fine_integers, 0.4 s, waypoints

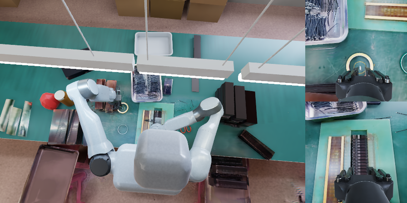R 289 -31 61, 31 0 -95, 1 -100 0, 40. L 416 275 41, 2 -17 -98, -100 -9 -1, 21. Camera 32 -9 1386, 32 2 -95, 8 -100 1
28885,-3070,6055,31022,188,4874,3985,41637,27512,4143,22270,-20426,2005,2127

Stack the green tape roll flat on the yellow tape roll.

28883,-3060,6056,31015,180,4890,3965,40217,27478,5240,22266,-20379,1867,2422
